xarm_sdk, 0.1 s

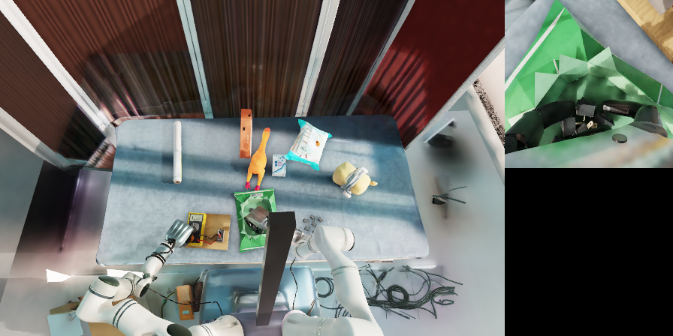R 410 13 18, -23 26 -94, 75 66 0, 28, tips 4 96 114, -8 121 142, -16 79 91, -33 80 78, -49 78 65. L 376 281 40, -2 -28 -96, 92 -39 9, 0, tips -13 100 107, 5 104 142, 11 79 90, 26 80 78, 42 87 67. Camera 51 23 1303, 45 -2 -89, -5 -100 -1
right.set_servo_cartesian([410.4, 12.7, 18.4, 179.8, -20.4, 131.7])
right.set_gripper_position(223)
right.move_thumb(3.8, 95.8, 114.0)
right.move_index(-7.9, 120.9, 142.0)
right.move_middle(-16.3, 79.3, 91.2)
right.move_ring(-32.7, 80.0, 77.5)
right.move_little(-48.7, 78.5, 65.4)
left.set_servo_cartesian([375.7, 281.4, 39.5, 174.7, 15.2, 65.7])
left.set_gripper_position(0)
left.move_thumb(-13.5, 99.7, 106.7)
left.move_index(5.0, 103.8, 141.9)
left.move_middle(11.3, 78.5, 90.2)
left.move_ring(26.2, 79.7, 78.4)
left.move_little(41.5, 87.3, 66.8)

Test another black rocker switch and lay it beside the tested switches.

right.set_servo_cartesian([408.2, 11.7, 14.4, 180.1, -20.3, 131.7])
right.set_gripper_position(210)
right.move_index(-7.9, 120.8, 141.9)
left.set_servo_cartesian([375.6, 281.4, 39.4, 174.7, 15.2, 65.7])
left.move_thumb(-13.4, 99.7, 107.1)
left.move_index(5.0, 103.5, 141.6)
